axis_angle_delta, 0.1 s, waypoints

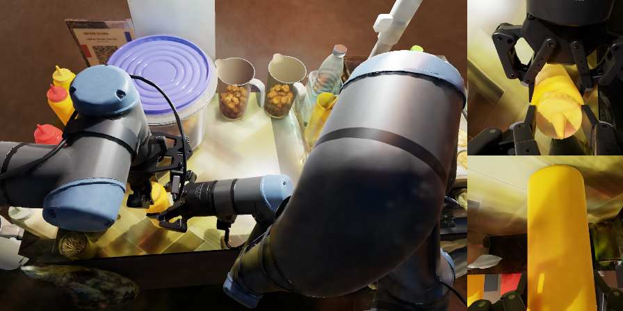R 336 136 106, 16 88 -45, -98 18 0, 59. L 335 132 180, 0 0 -100, -100 10 0, 46. Camera 75 3 766, 50 -8 -86, -7 -100 5

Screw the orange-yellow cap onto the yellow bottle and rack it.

right position: 0.0 0.0 0.0; rotation: 0.78 -0.59 0.20 0.3; gripper: 1.8
left position: 0.0 0.0 -0.2; rotation: 0.00 0.01 -1.00 7.8; gripper: 0.5
